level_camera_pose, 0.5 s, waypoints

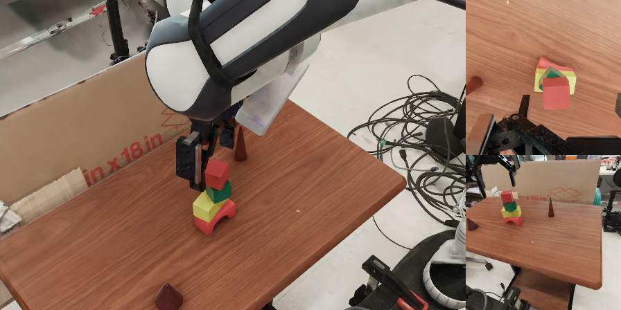R -27 595 552, 1 100 -1, -42 -1 -91, 88. Camera 730, 0 72 70, 100 0 0
R493649388501600499458499409088

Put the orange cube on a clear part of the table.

R493649391500600500459500409088
